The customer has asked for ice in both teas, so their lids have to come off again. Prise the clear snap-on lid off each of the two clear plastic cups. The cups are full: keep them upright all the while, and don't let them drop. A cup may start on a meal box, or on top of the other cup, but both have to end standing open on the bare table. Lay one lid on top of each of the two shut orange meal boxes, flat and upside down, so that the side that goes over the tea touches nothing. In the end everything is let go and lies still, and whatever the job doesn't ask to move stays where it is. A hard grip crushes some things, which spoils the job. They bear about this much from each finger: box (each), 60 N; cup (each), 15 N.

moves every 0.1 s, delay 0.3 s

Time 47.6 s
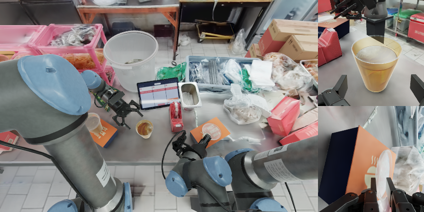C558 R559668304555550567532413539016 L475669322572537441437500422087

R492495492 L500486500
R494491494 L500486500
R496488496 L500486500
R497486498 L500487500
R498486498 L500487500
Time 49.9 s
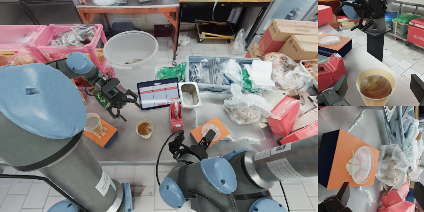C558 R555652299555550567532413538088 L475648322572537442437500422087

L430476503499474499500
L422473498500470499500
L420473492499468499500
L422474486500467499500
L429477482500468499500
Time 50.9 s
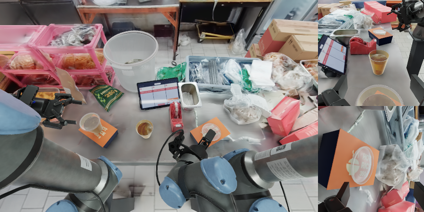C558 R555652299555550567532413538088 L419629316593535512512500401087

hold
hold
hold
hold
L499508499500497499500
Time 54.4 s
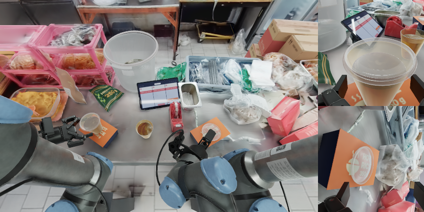C558 R555652299555550567532413538088 L422659317580535548551500414087

L504502502
L504502502
L503502502
L502502501
L502501501
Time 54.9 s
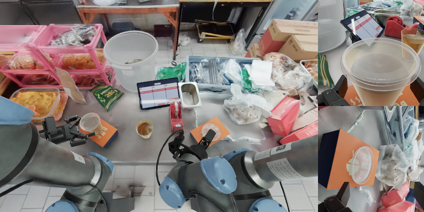C558 R555652299555550567532413538088 L424660318581535548551500414087

L502501501
L503501501
L503502501
L503502501
L502501502
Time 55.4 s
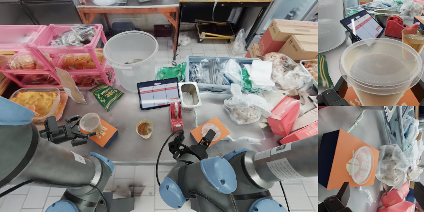C558 R555652299555550567532413538088 L425660319581535548551500414087

L502501502
L503501501
L503502501
L503501501
hold
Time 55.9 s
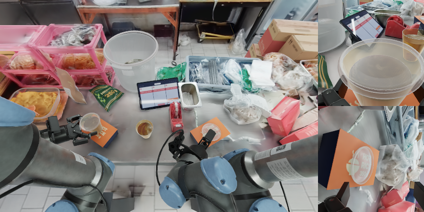C558 R555652299555550567532413538088 L426661319581535548551500414087

hold
hold
hold
L500501500500500499487
L500501500500500500487
L500500500500500500488
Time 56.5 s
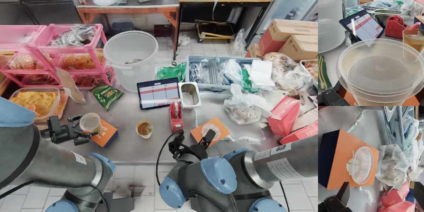C558 R555652299555550567532413538088 L427661320581535548551500414087

hold
hold
hold
hold
hold
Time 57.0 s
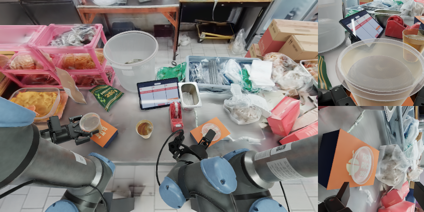C558 R555652299555550567532413538088 L427661320581534548551500414075

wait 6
L500497500
L500493500
L500490500
L500490500
L500494500
L499497500
hold
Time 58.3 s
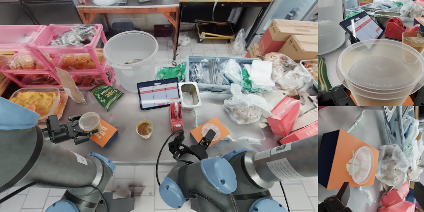C558 R555652299555550567532413538088 L427658320581534548551500414075

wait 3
L495500499500498500500
L481499495500493500500
L462498489500485500500
L447496482500478500500
L440496476500474500500
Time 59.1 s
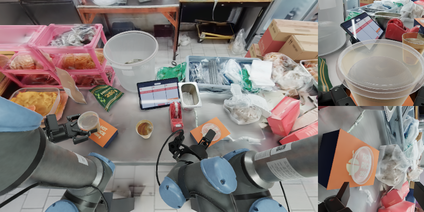C558 R555652299555550567532413538088 L424658319579534550554500416075

L440497472500474500500
L446498471500476500500
L458498474500480500500
L474499482500486500500
L489500492500493500500
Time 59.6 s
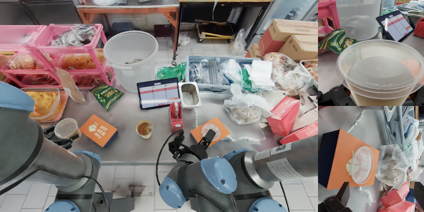C558 R555652299555550567532413538088 L399656309555534576581500441075

L498500498
hold
hold
hold
hold
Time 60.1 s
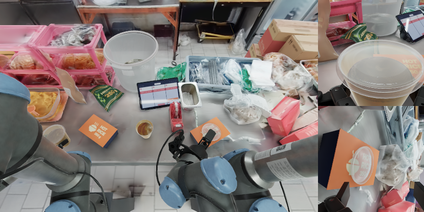C558 R555652299555550567532413538088 L392656304546534582587500451075

L501505500
L500511500
L500515500
L500515500
L501514501
L500514500
L500514500
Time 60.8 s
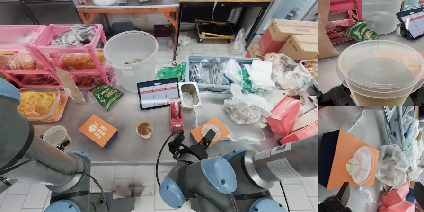C558 R555652299555550567532413538088 L392660304546535582587500451075

L500514500
L500514500
L500514500
L500515500
L501514500
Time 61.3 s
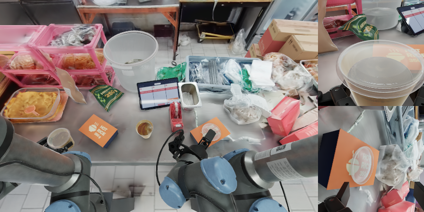C558 R555652299555550567532413538088 L392666304545535582587500451075

L501509500
L500508500
L500509500
L500510500
L501507501
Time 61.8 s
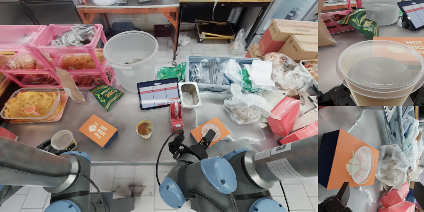C558 R555652299555550567532413538088 L392672304546535582587500451075

L500505500
L500505501
L500505500
L500505500
L500505500
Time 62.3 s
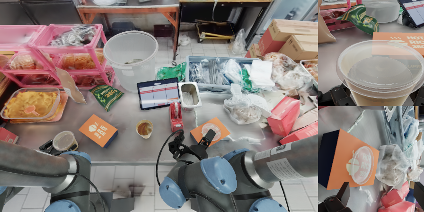C558 R555652299555550567532413538088 L392675304545535582587500451075

L500505500
L501506500
L501505500
L501505500
L500505500
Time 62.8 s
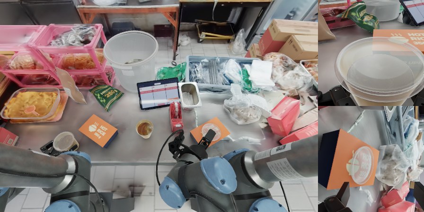C558 R555652299555550567532413538088 L392677304545535582587500451075

L500505500499501500500
L500504500
L500503500
L500503500
L500503500499500501500
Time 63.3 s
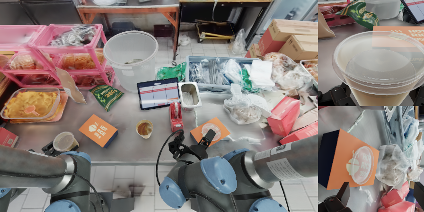C558 R555652299555550567532413538088 L392679304546535581587500451075

L500503500
L501503500
L501503500
L501503500
L500503500
